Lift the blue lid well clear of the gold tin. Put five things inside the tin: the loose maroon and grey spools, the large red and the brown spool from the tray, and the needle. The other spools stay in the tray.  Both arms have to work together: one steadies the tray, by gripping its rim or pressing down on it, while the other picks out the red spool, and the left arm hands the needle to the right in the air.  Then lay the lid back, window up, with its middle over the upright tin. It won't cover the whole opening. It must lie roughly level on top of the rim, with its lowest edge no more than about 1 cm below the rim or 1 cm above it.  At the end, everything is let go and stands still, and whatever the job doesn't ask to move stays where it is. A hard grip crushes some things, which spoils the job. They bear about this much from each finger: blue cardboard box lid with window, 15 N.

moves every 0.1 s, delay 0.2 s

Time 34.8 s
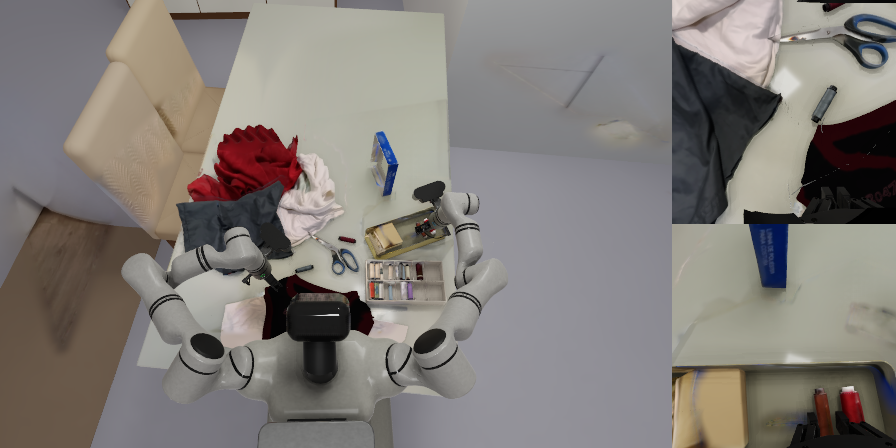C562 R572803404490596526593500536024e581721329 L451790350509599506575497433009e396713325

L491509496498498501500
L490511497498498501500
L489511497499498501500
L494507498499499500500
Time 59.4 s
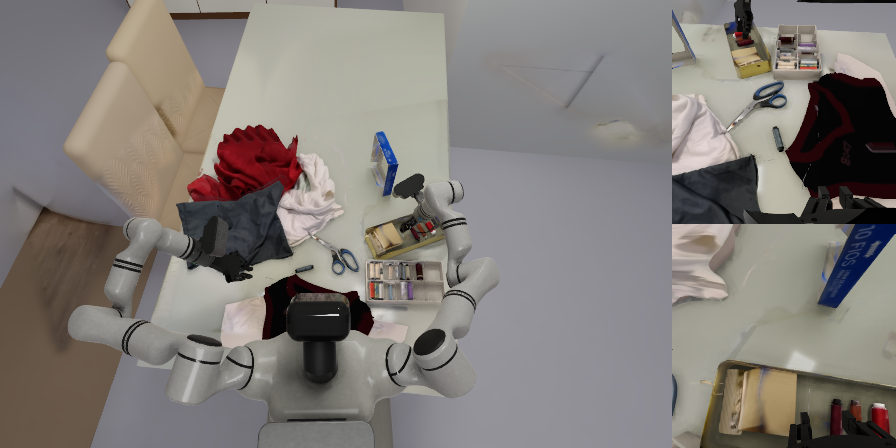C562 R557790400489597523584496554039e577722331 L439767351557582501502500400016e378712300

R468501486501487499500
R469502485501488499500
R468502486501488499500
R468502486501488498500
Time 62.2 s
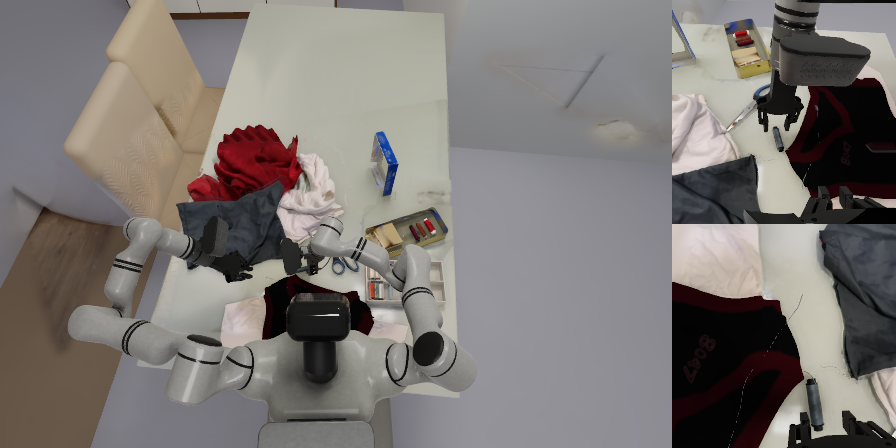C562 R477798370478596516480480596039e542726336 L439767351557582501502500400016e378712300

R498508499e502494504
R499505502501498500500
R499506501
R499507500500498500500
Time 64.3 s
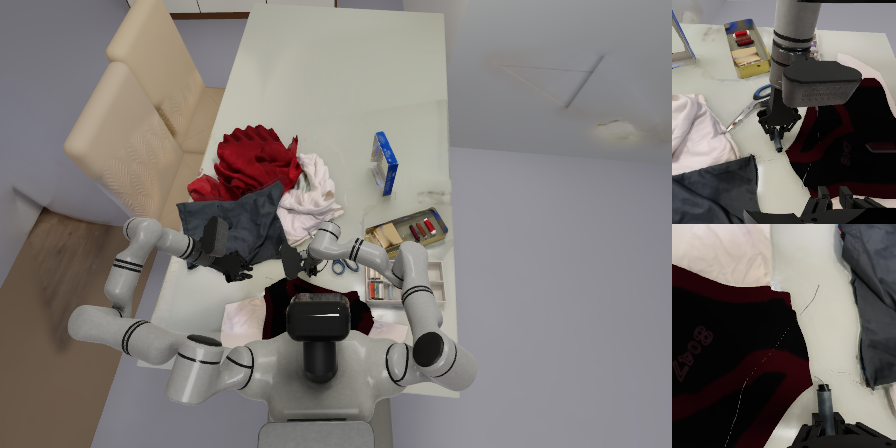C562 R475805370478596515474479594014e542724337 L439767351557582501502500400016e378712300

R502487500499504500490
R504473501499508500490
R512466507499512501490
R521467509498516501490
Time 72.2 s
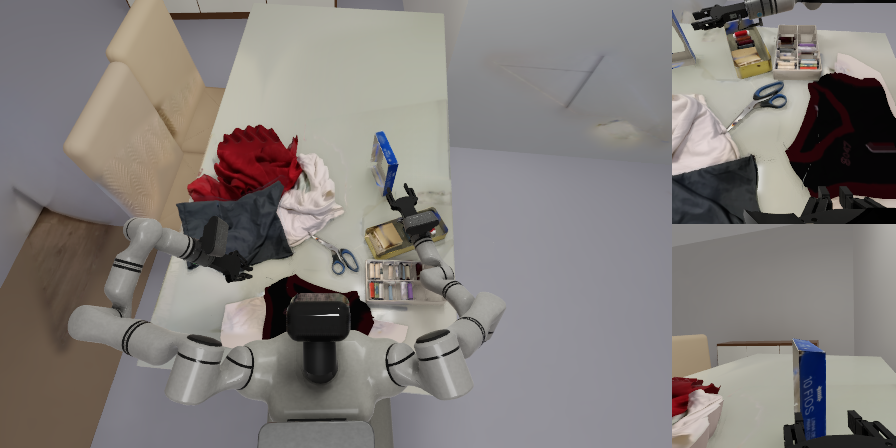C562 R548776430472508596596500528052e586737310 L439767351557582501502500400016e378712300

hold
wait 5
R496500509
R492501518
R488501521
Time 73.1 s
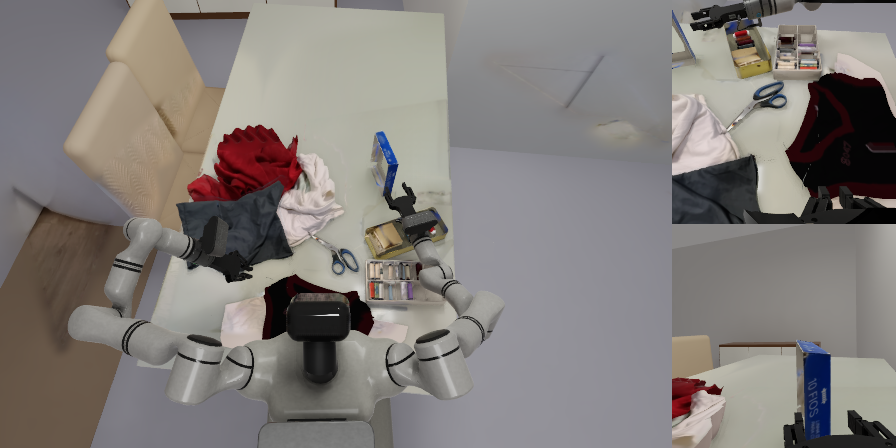C562 R547776431471508595596500529052e585737311 L439767351557582501502500400016e378712300

R488500521
R489499520
R489499519
R491499510501499500495
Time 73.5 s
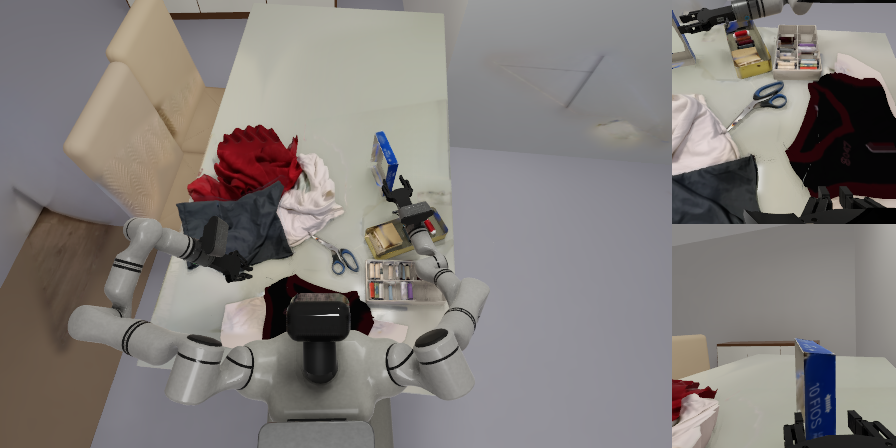C562 R545777440472509596596500528052e578736319 L439767351557582501502500400016e378712300

R493498502501499500495
R498500499500500500493
R500501500500500500493
R502501500500500500493
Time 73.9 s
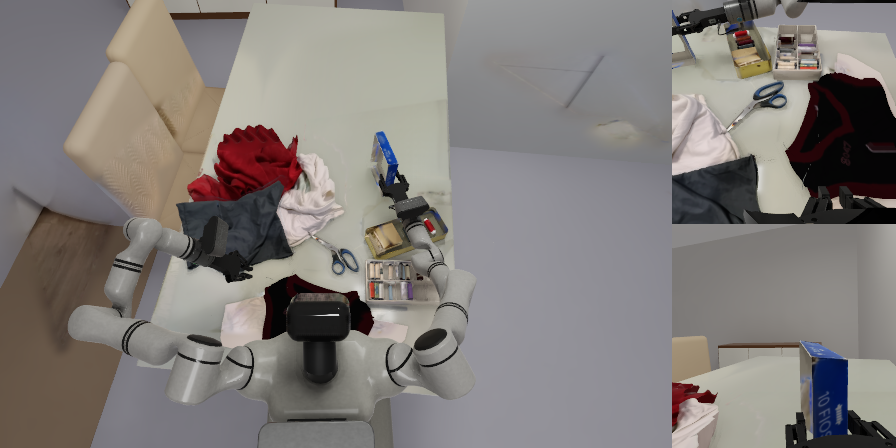C562 R542776443471508595596500529047e573736323 L439767351557582501502500400016e378712300

R500500500500500500493
R499499500500500500493
R502500500500501500493
R502501500500500500493
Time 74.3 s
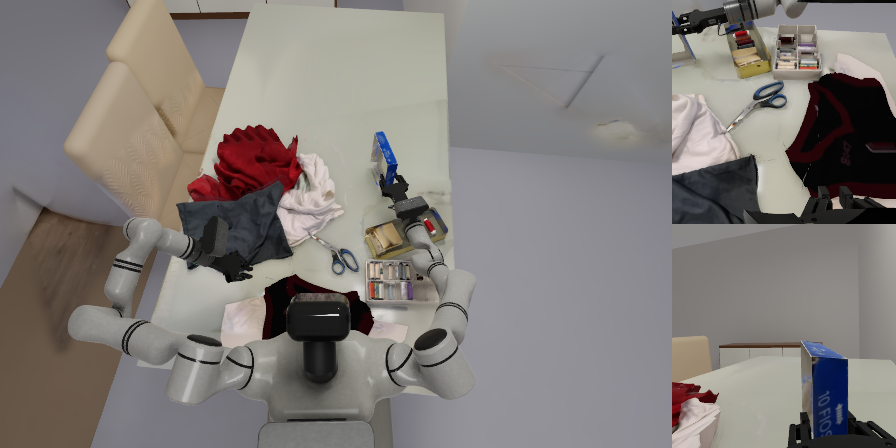C562 R542776443471508595596500529038e573736323 L439767351557582501502500400016e378712300

R501501500500500500493
R499501500500500500495
R499501500500500500495
R499492500500500499506
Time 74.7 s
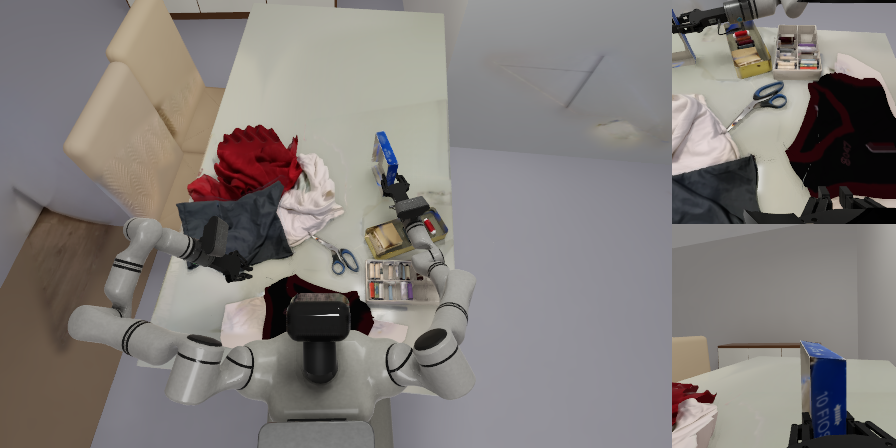C562 R543776443471507595596500529036e573736323 L439767351557582501502500400016e378712300

R499484500
R505468500502499493500
R508458499504498487500
R511466492505498485500
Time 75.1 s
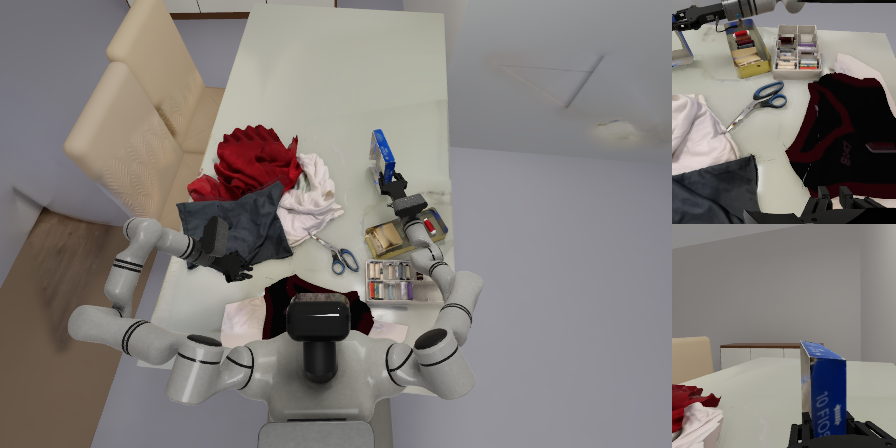C562 R540771443470508595595497530036e577735321 L439767351557582501502500400016e378712300

R513483485505498483500
R513500479504498483500
R513505477505497483500
R513510475505497483500
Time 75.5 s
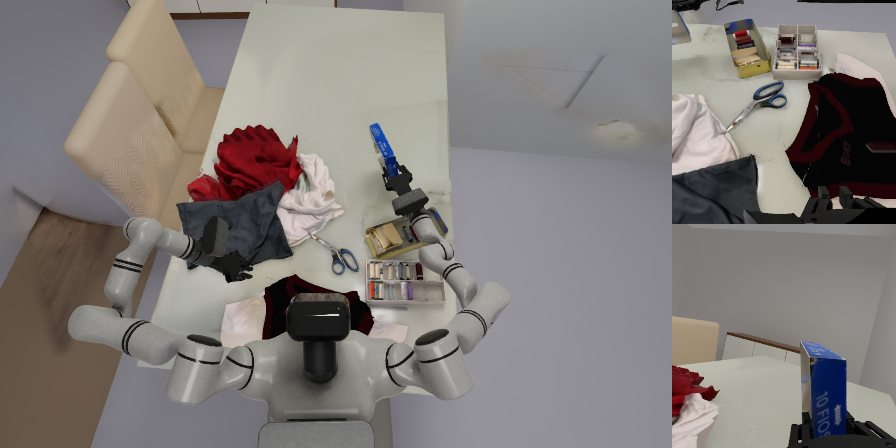C562 R542760439468509594590472534036e588733314 L439767351557582501502500400016e378712300

R513507476505497483500
R512506476505497483500
R513506476506498482500
R512507475505498483500
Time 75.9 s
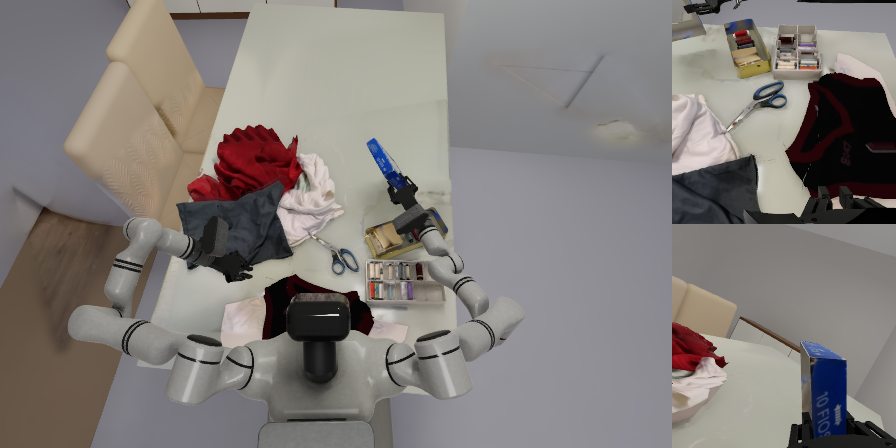C562 R546763428465511593578448536036e594733305 L439767351557582501502500400016e378712300

R511508475504497483500
R512507476505497482500
R512507475506497482500
R512507475505497483500
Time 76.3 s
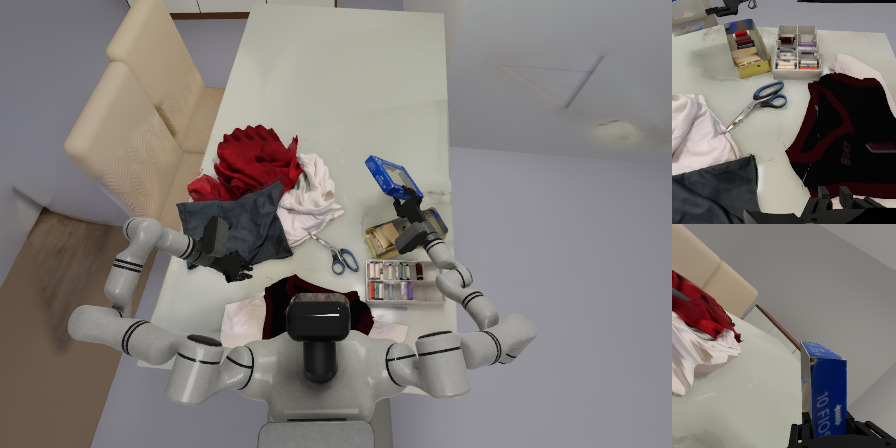C562 R549765419464513592562429535036e597733296 L439767351557582501502500400016e378712300

R511507475505497483500
R511507475505497483500
R511507475505497483500
R511506475506497483500
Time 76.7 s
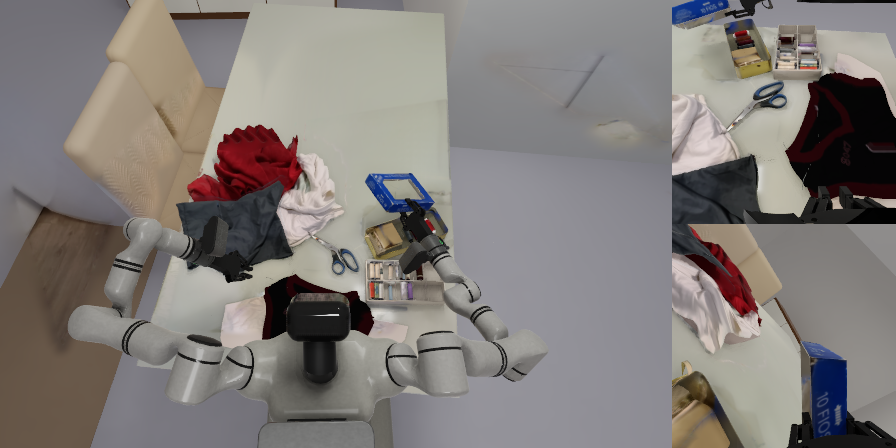C562 R552768407463517591536412531036e601731286 L439767351557582501502500400016e378712300

R511507475506497483500
R511513475505497483500
R510517476505497483500
R508523479504498487500
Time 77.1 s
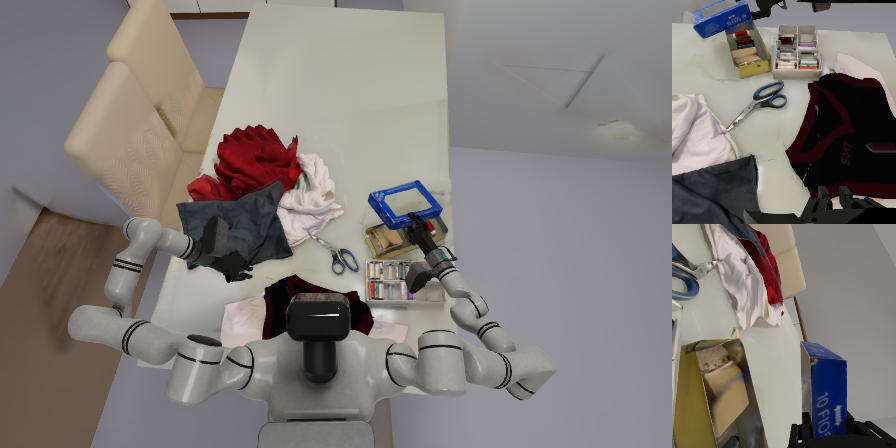C562 R555771398463519591514404526036e602730278 L439767351557582501502500400016e378712300

R506523484502499492500
R503517490501499495500
R501512495502499497500
R500513497
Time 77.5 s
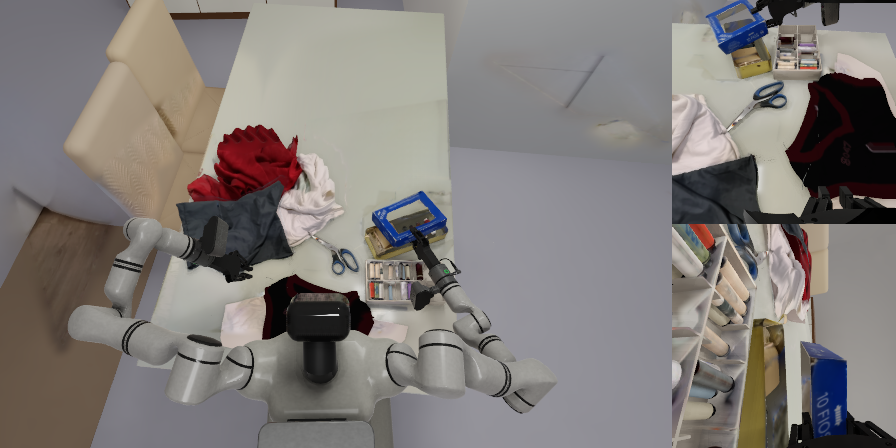C562 R559780389464523591492403521036e600731271 L439767351557582501502500400016e378712300

R498507499
R498501501500499500527
R499500501500500500527
R500504500496500498519
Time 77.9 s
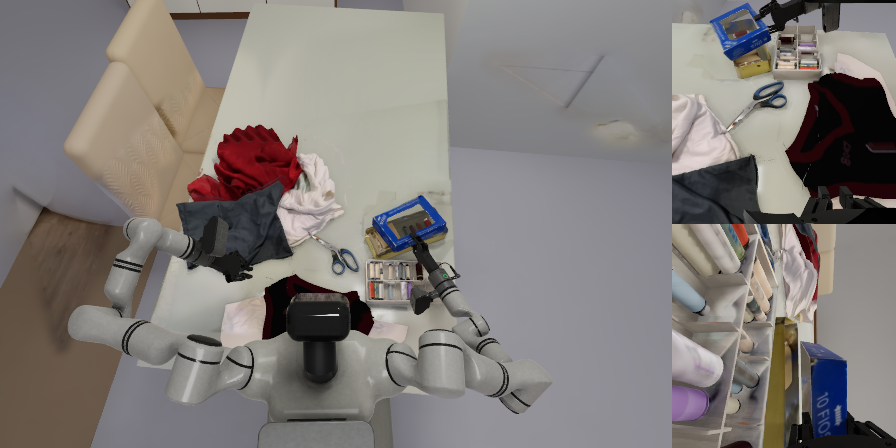C562 R559784388464523591490403521040e599732271 L439767351557582501502500400016e378712300

R500507500492500496500
R502507500491500495500
R502507501491500495500
R502507501491500495500
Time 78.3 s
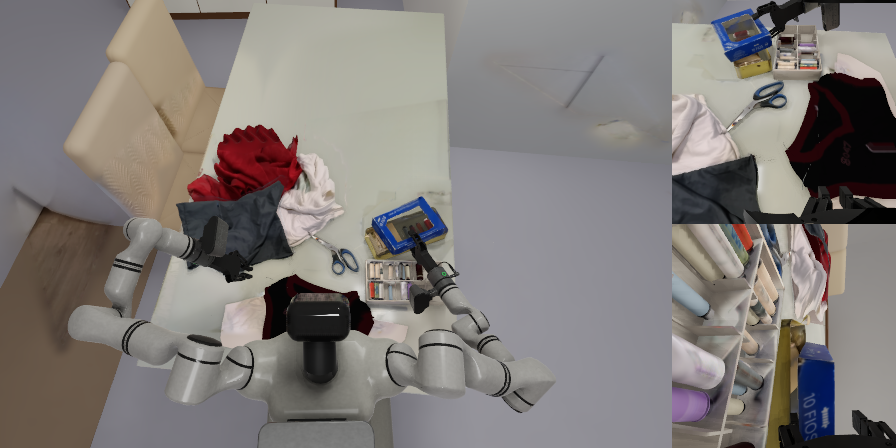C562 R559786388465531588486405528061e601731272 L439767351557582501502500400016e378712300

R501505501493500496500
R501505501493500496500
R501506501492500496500
R501503501495500497500
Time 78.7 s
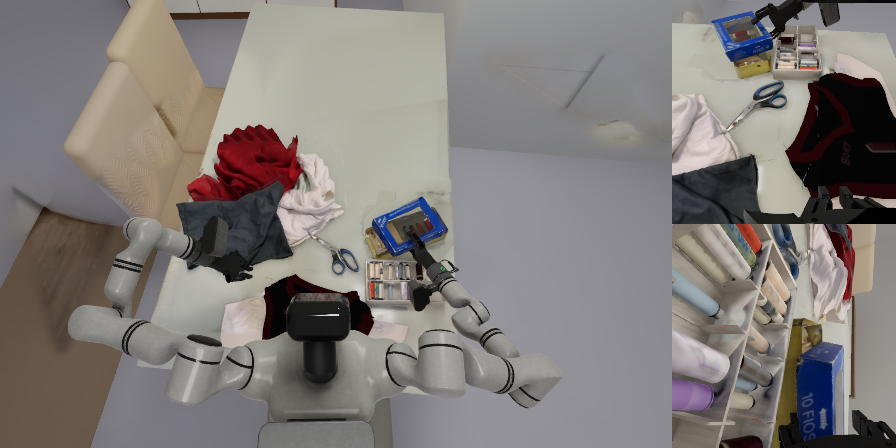C562 R559789388467544584480410539061e603728274 L439767351557582501502500400016e378712300

hold
hold
hold
hold
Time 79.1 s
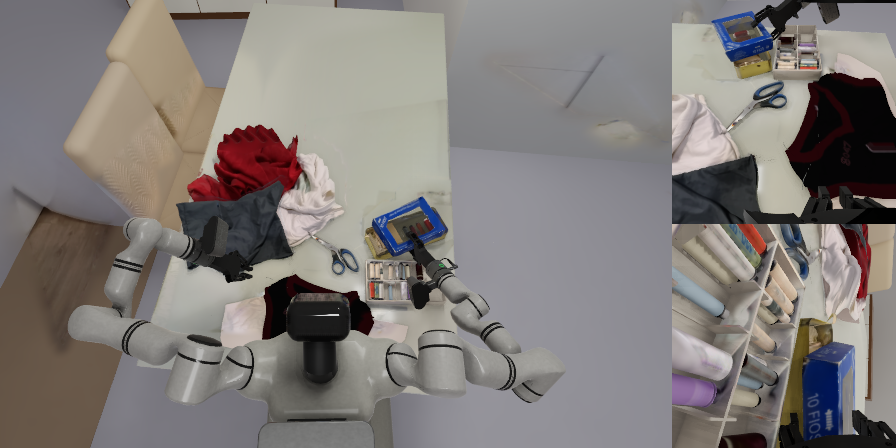C562 R559791388468550581477414545061e604726276 L439767351557582501502500400016e378712300

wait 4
R503496494
R506492488
R508490484
R508489483
R505476489
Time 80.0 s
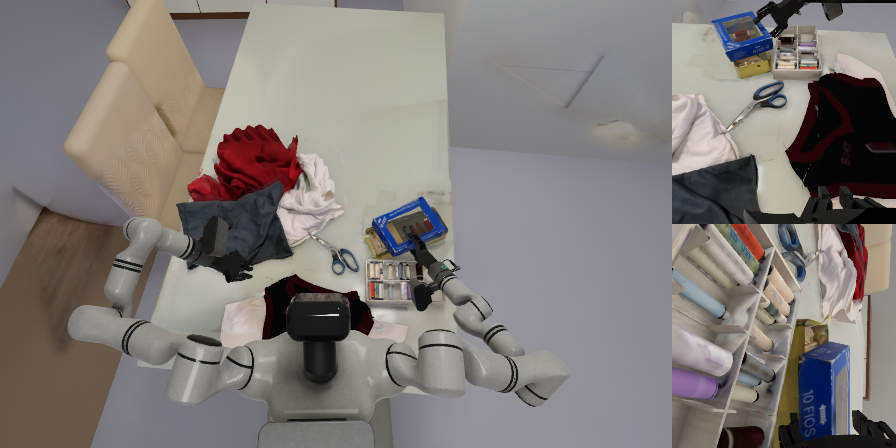C562 R560788385468549581478413544061e605723274 L439767351557582501502500400016e378712300

R503465495
R502466498
R503474497
R503487498
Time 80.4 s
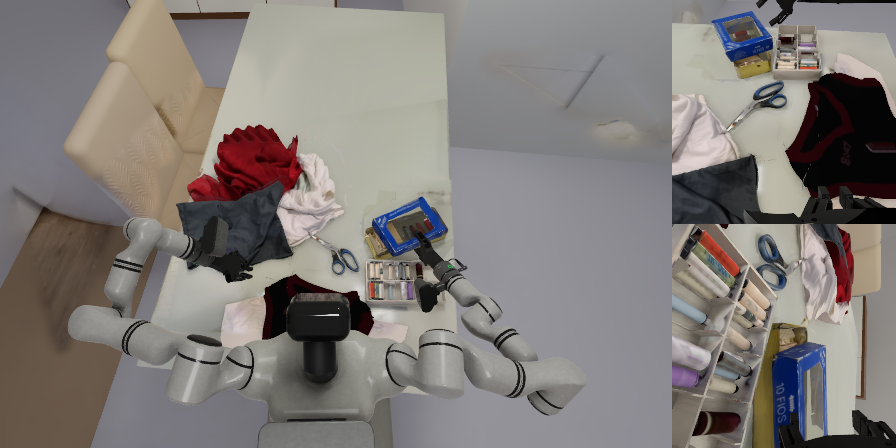C562 R561776382468549581478413544061e608715270 L439767351557582501502500400016e378712300

R502498498
R501502498
R500502498
R500502499
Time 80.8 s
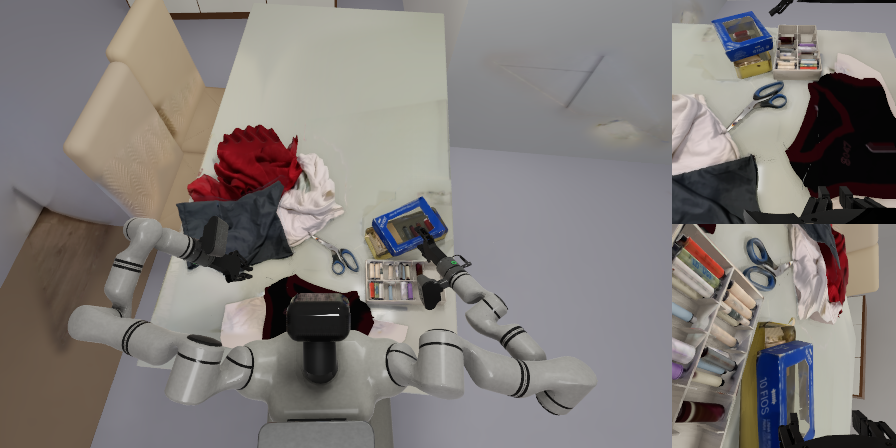C562 R562771382468549581477413544061e610710269 L439767351557582501502500400016e378712300

R500502499
hold
hold
hold
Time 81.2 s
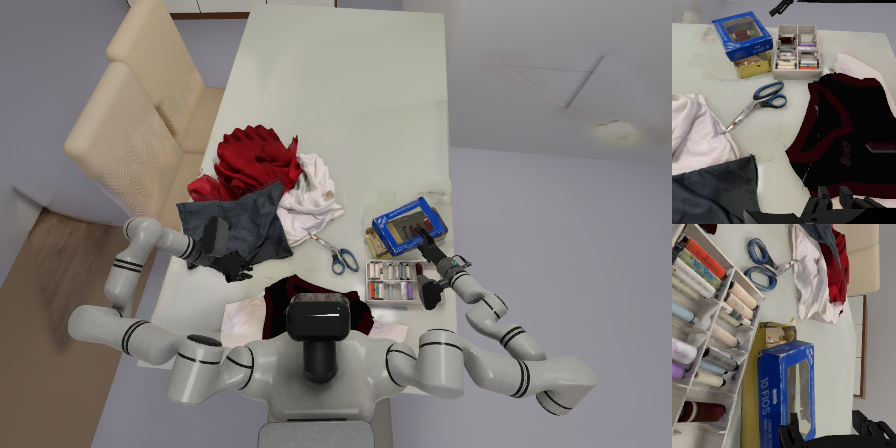C562 R562771382469550581477413544061e610710269 L439767351557582501502500400016e378712300

hold
hold
hold
hold
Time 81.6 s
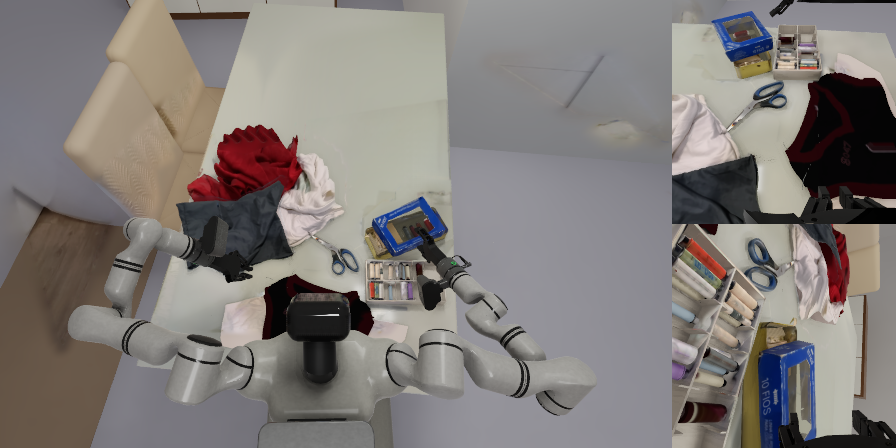C562 R562771381469550581478413545061e610711269 L439767351557582501502500400016e378712300

hold
hold
hold
hold
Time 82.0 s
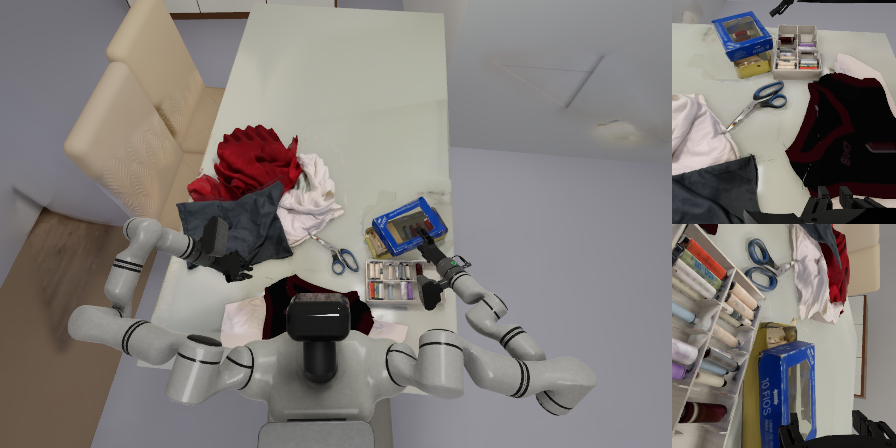C562 R562771381469550581478413545061e610711269 L439767351557582501502500400016e378712300

done
